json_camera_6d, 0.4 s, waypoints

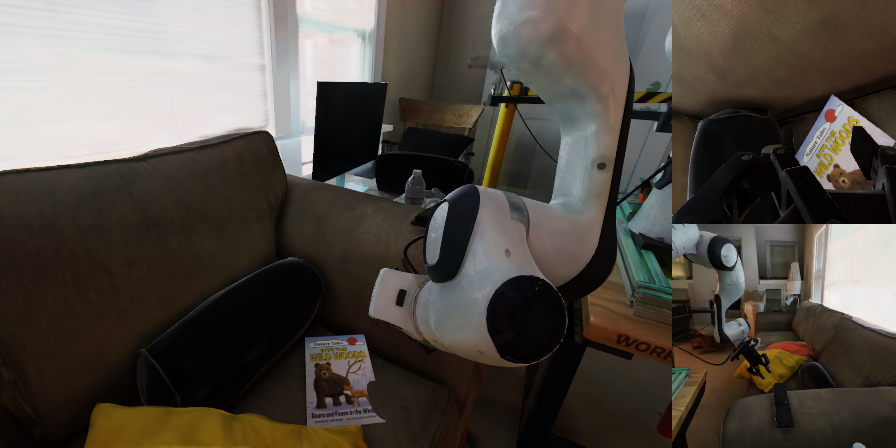R 107 154 590, -13 22 97, 47 87 -13, 47. Camera 756, 1 -91 -41
{"arm": {"position": [0.107, 0.154, 0.590], "rotation": [0.872, -0.437, 0.219, 0.471, 0.872, -0.134], "gripper": 0.047}}

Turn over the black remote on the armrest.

{"arm": {"position": [0.130, 0.093, 0.624], "rotation": [0.718, -0.696, 0.018, 0.679, 0.696, -0.233], "gripper": 0.054}}
